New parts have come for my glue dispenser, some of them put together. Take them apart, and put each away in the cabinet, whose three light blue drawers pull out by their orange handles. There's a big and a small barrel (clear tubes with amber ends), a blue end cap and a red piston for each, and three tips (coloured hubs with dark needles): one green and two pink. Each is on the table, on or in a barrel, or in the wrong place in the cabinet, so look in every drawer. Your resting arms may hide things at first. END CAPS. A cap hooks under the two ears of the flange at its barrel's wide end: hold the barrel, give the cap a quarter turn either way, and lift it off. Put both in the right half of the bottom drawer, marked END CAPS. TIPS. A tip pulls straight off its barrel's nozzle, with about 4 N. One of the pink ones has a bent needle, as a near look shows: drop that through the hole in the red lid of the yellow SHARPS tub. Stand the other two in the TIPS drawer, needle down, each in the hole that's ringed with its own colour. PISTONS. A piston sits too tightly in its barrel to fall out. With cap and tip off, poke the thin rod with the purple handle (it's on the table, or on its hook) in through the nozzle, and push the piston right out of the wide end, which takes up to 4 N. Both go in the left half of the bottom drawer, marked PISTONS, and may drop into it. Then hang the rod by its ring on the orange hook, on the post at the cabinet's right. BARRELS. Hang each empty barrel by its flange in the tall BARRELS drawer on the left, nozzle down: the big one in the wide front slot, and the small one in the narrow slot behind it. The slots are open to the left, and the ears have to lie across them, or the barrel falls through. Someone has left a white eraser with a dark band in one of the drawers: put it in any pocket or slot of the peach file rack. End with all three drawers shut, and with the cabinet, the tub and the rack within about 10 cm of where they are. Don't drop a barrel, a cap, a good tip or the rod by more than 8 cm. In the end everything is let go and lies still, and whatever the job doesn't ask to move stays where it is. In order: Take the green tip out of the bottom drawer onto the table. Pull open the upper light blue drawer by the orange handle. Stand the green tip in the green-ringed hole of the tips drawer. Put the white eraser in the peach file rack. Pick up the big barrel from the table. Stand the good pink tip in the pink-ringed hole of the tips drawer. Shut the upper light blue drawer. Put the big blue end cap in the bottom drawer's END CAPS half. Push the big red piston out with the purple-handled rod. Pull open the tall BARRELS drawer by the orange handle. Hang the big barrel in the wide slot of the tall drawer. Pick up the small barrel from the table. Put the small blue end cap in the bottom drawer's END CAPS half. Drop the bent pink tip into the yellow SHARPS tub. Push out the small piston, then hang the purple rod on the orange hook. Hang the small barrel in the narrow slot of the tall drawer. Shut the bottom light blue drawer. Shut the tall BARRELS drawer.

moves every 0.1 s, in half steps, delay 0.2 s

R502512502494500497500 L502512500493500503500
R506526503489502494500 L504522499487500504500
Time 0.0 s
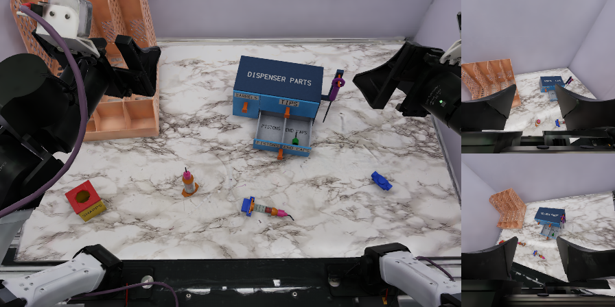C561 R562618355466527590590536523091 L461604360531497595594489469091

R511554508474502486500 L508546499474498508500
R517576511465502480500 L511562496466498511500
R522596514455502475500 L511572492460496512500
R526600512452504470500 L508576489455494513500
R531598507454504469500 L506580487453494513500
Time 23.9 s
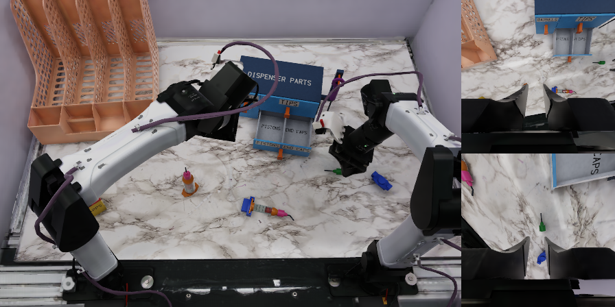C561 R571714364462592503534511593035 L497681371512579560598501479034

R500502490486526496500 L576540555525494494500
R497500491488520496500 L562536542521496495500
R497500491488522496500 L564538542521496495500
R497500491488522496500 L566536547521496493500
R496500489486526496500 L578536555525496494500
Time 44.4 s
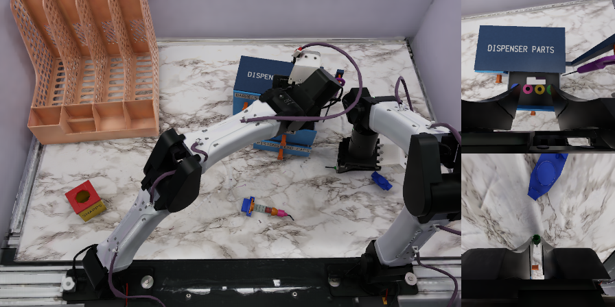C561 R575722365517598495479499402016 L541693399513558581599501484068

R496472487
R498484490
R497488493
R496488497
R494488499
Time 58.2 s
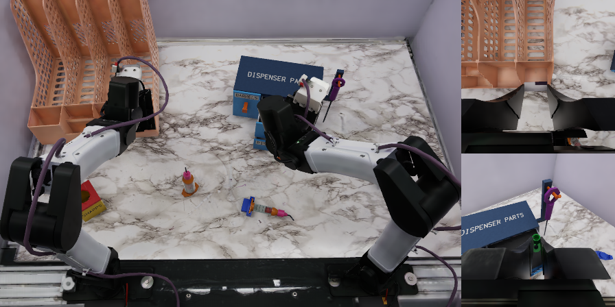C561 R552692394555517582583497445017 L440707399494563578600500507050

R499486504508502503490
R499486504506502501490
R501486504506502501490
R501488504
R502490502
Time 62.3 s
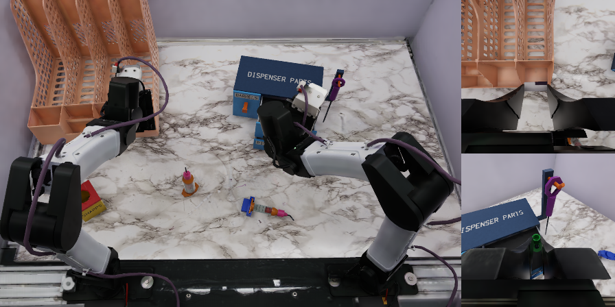C561 R552696394555515582583499444017 L440707398494563577600501507050

hold
hold
hold
hold
R502486500
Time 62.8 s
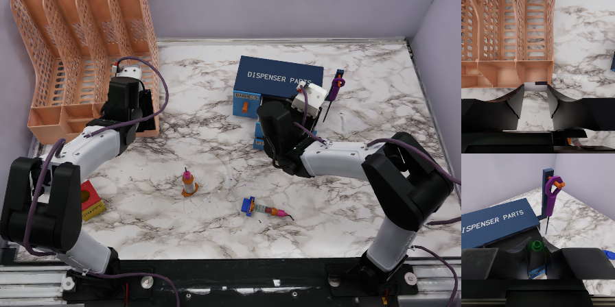C561 R552696394555515582583500444025 L440707398494563577600501507050

R502472500
R502456500
R500438500
R499436504
R499442504507500505500
R500458502505500505500
R500470502
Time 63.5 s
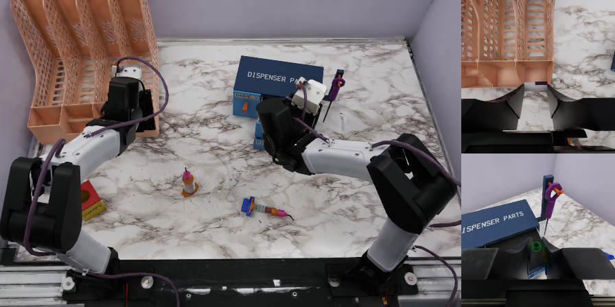C561 R552693394556516582583497444025 L440707398494563577600501507050

R500470502
R499468504505500505500
R497470504505500505500
R499476504505500505500
R500488502
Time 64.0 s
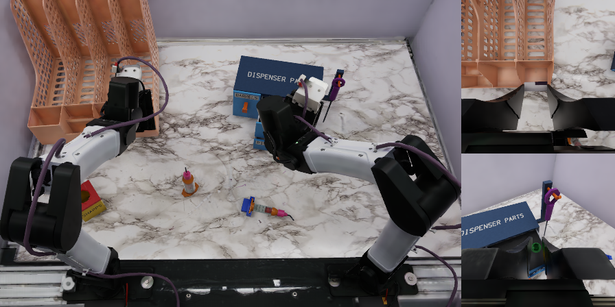C561 R552691394555516582583497444025 L440707398494563577600501507050

hold
R500504500
R500504500
R500504500
hold
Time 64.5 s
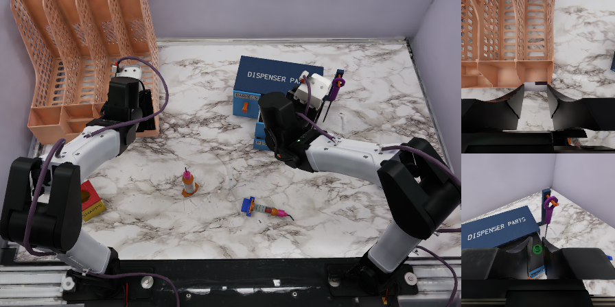C561 R552688394555515582583500444025 L440707398494563577600501507050

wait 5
L499502504
L498506510
L497512518
L496520526
L497528530
L497534530
L500532526
L501526522
L501524520
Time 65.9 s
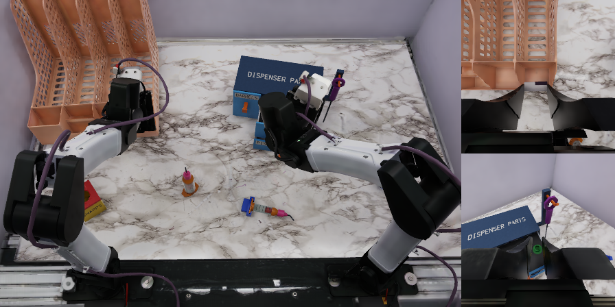C561 R552688394555515582583500444025 L440711400493564576600501508050

L500526514
L500528510
L499526506
L499522506
L499522506
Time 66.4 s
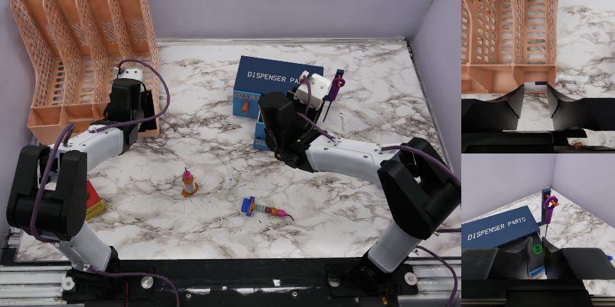C561 R552688394555515582583500444025 L440712402493562578600500508050

L499522506496502501514
L499522506496502501507
L499520504496502501506
L502510502
L501498504
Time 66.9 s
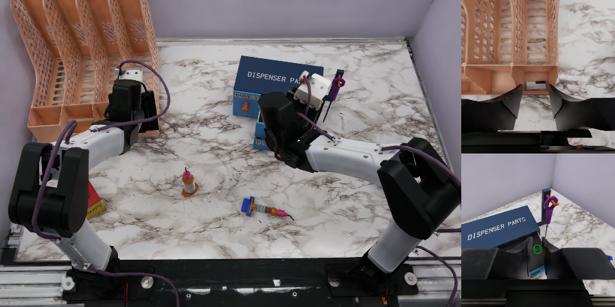C561 R552688394555515582583500444025 L440714402493563577600501509058

L504496503
L502496502
L502490498
L503484494
L502462484
L504442472
L505428468
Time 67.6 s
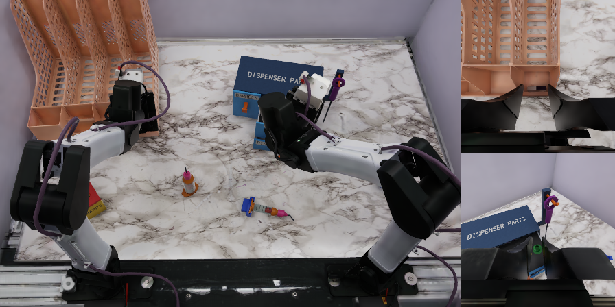C561 R552688394555515582583500444025 L440715402493564577600501508056

L505420470
L505442481
L506464487
L507476493
L509478495
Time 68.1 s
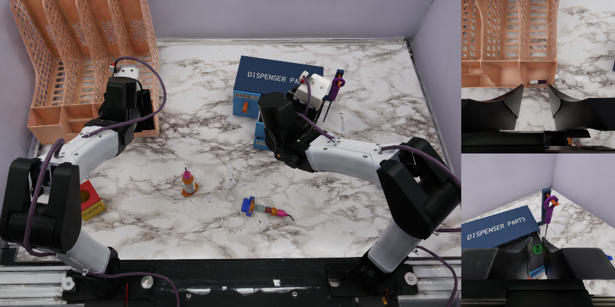C561 R552688394555515582583500444025 L439707398493563577600501509056

L508474499
L508472501
L508472501
L506476503
L504486501
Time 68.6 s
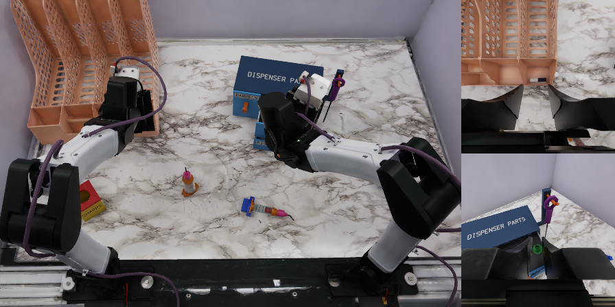C561 R552688394555515582583500444025 L439707397493565576600501508056

hold
L498504500
L498504500
L498504500
hold
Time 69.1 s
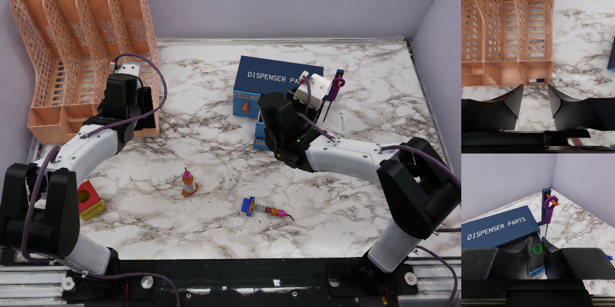C561 R552688394555515582583500444025 L440704398494563577600501507056

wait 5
L501504484502498498500
L502506464504500499500
L504508436506502499500
L506508412510504500500
L506506410512504500500
L508506412514502500500
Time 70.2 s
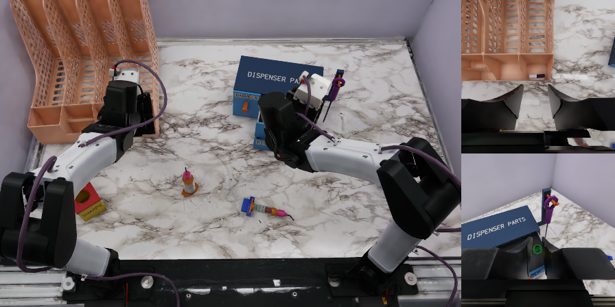C561 R552688394555515582583500444025 L440704392494563578600501507056

L509510414514502500500
L510516410514502500500
L504518436508500501500
L508518438508500501500
L513522433508500501500
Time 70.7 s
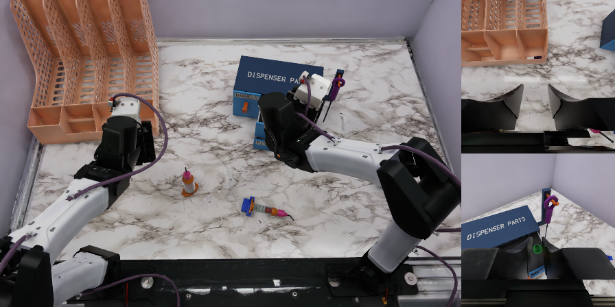C561 R552688394555515582583500444025 L443703374497554584600500503056

L518534410508502503500
L507532428
L506532434505496505500
L511540433503494507500
L521552416505498509500
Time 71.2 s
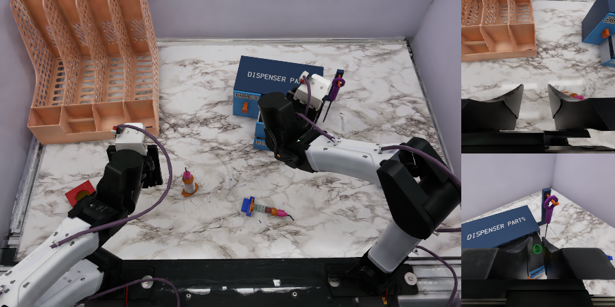C561 R552688394555515582583500444025 L449701362503543590600496498056

L506546434503496509500
L504538450509488507500
L509538457511484510500
L530546448514490512500
L534542463516492513500
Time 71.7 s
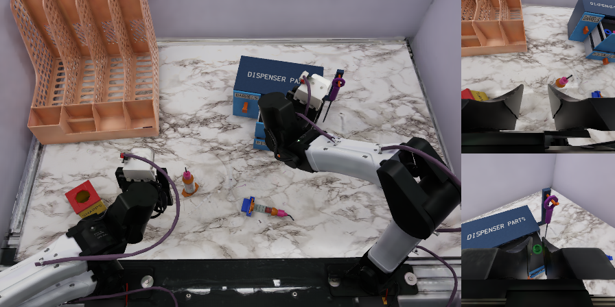C561 R552688394555515582583500444025 L458702351509535593599493492056

L518534487519486509500
L514520504522484503500
L517510507520486499500
L520506503518492499500
L510504504514492498500
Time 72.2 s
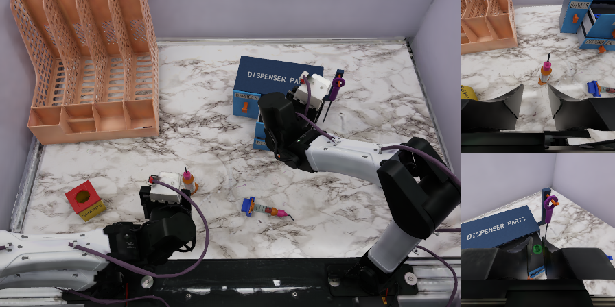C561 R552688394555515582583500444025 L468708344509530595599501490056

L505504507510494498500
L501506506510496502500
L501510506507496505500
L499516506506498511500
L497518506506498513500
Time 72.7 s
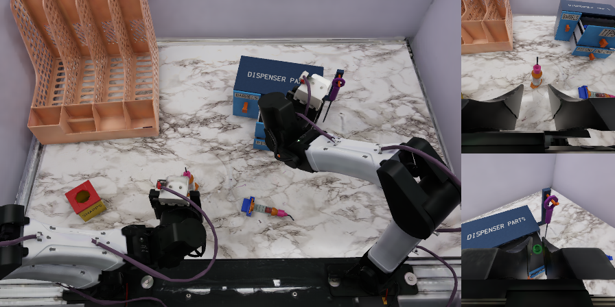C561 R552688394555515582583500444025 L474707345509523597600495491056

L497516504506500513500
L490514502504498513500
L484514499504498513500
L480516499502498514500
L480520499501498516500
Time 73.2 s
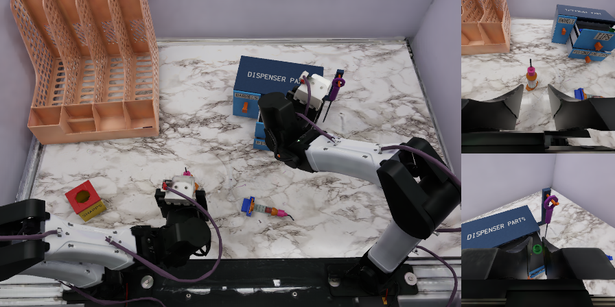C561 R552688394555515582583500444025 L477707346510520598599494491056

L478522499501498518500
L478522499501498518500
L478520497499498516500
L486512498500500510500
L494506499
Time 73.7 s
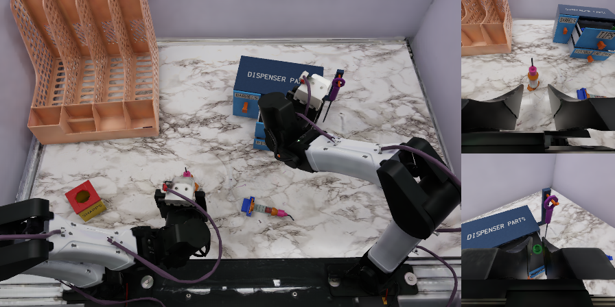C561 R552688394555515582583500444025 L475708346508519598600497492056

L496504499
hold
hold
hold
L502504510
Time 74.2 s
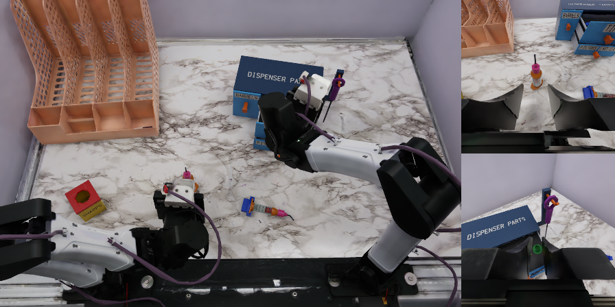C561 R552688394555515582583500444025 L474710346508519598600502492056

L505512521
L505518531
L509520534498500498500
L517510531499504492500
L522504526500506490500
L523502522500508488500
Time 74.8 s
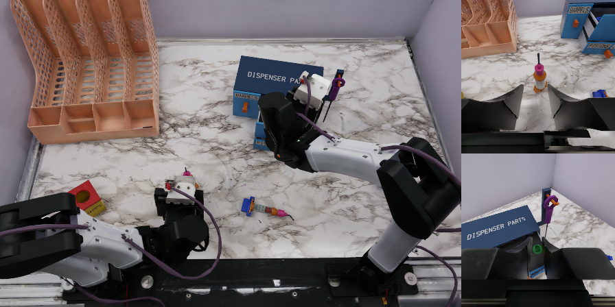C561 R552688394555515582583500444025 L472713350503520598600506496056

L520502517500508490500
L518504517499508492500
L515504519499508494500
L513504518499508494500
L514502514499508494500
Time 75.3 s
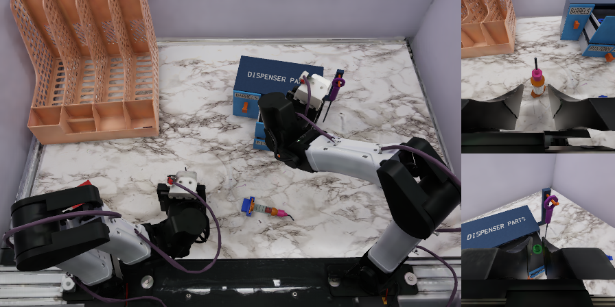C561 R552688394555515582583500444025 L474715353503519598600504496056

L515500508499508494500
L514498504499508494500
L512500502497506495500
L510500502497506495500
L510500502497506495500
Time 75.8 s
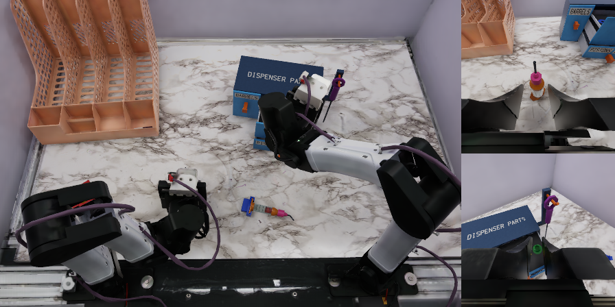C561 R552688394555515582583500444025 L474715355504519598600503495056

L508500501499504496500
L506498501
L504498501
hold
hold
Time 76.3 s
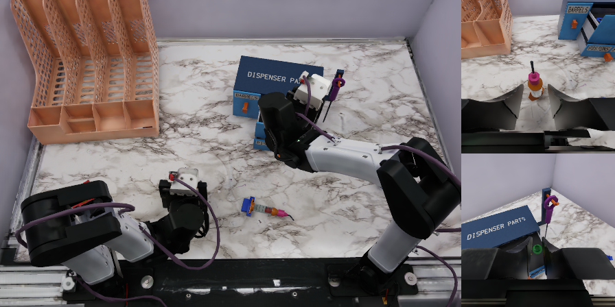C561 R552688394555515582583500444024 L475716355507520598600502493056

hold
hold
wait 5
L500498502500500498460
L500498502500500500460
L500498500500500500460
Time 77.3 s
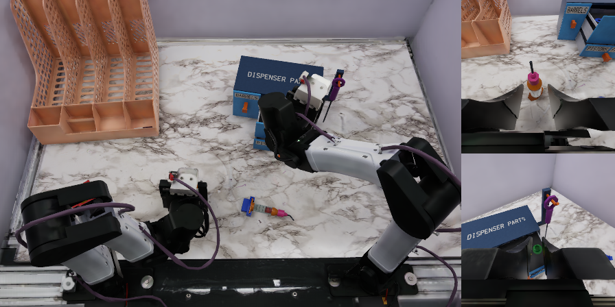C561 R552688394555515582583500444024 L475715355507520598600502492050

L502498498500500500473
L502500498500500500473
L500502498500500502473
L500494500
L500486500
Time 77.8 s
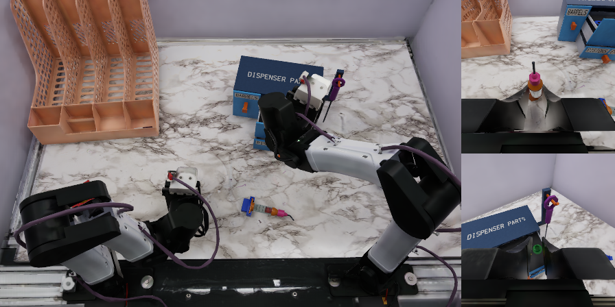C561 R552688394555515582583500444024 L475715355507520598600500493027

L500462500
L502440500
L504438501
L502448500
L498484498494500511490
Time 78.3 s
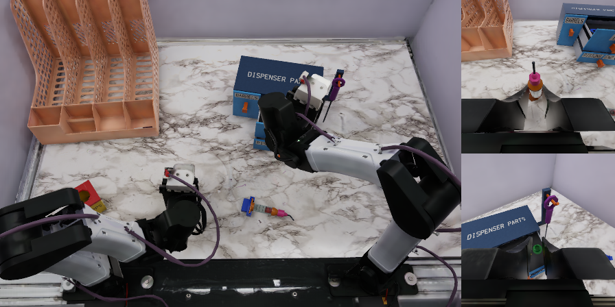C561 R552688394555515582583500444024 L475708355507518598600497493027

L496506497494500515490
L498510498496500512490
L504502501497500506490
L506498501
L506498501
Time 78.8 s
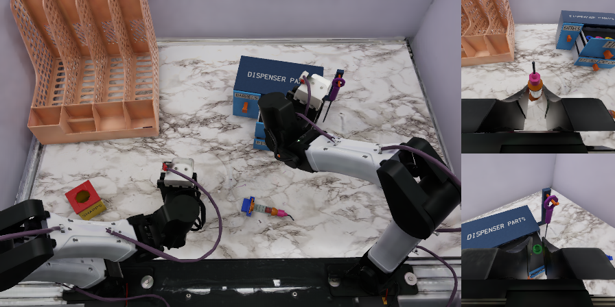C561 R552688394555515582583500444024 L474704355507519598600500493027

L508496503
L508496503
L504498501
hold
hold
